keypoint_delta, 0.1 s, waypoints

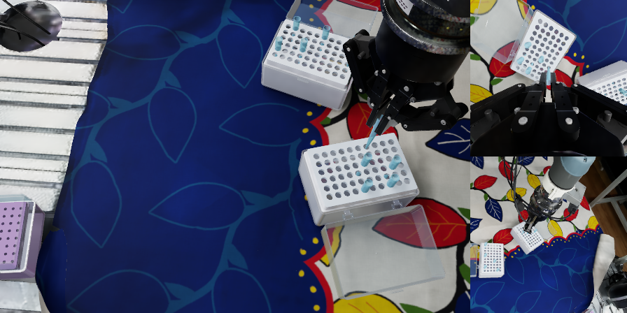R 159 441 270, 1 100 -1, -67 1 74, 9. Camera 564, 0 89 45, 100 0 0

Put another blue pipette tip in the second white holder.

R500486499493501508505500495
